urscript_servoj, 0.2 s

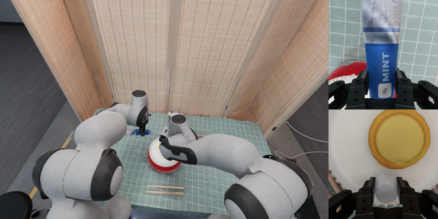R joints -19 0 48 -139 0 139 -81, 424 -12 161, 0 1 -100, 91 -42 0, 30. L joints 63 4 -70 -128 5 129 -146, 525 185 217, 0 0 -100, 100 1 0, 32. Camera -51 50 1059, 68 1 -73, 5 -100 4
servoj([-0.3365, 0.0034, 0.8429, -2.4236, 0.0067, 2.4297, -1.4184]) # right
rq_move(165) # right
servoj([1.1020, 0.0735, -1.2298, -2.2278, 0.0871, 2.2510, -2.5553]) # left
rq_move(159) # left

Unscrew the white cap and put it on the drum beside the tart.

servoj([-0.3367, 0.0154, 0.8430, -2.4278, -0.0078, 2.4421, -1.4075]) # right
rq_move(254) # right
rq_move(254) # left
